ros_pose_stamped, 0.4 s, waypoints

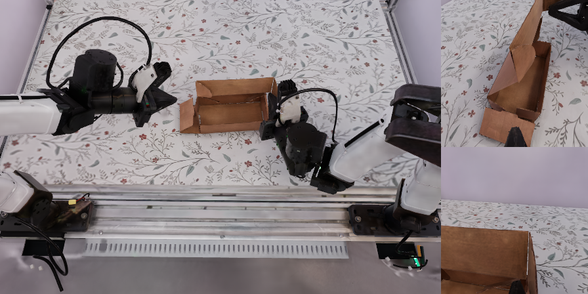R 258 -113 132, 96 26 -8, 26 -96 -1, 0. L 246 120 134, 33 -82 -46, -93 -37 -1, 0. Camera -179 13 750, 45 -1 -90, 1 -100 2
right_pose: {position: {x: 0.2581, y: -0.1127, z: 0.1319}, orientation: {x: -0.728, y: -0.092, z: -0.672, w: 0.096}}
right_gripper: {position: 0.0000}
left_pose: {position: {x: 0.2464, y: 0.1196, z: 0.1336}, orientation: {x: 0.707, y: -0.479, z: 0.432, w: 0.289}}
left_gripper: {position: 0.0000}

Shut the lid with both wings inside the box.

right_pose: {position: {x: 0.2579, y: -0.1120, z: 0.1312}, orientation: {x: -0.728, y: -0.086, z: -0.673, w: 0.093}}
left_pose: {position: {x: 0.2454, y: 0.1220, z: 0.1297}, orientation: {x: 0.715, y: -0.478, z: 0.422, w: 0.286}}
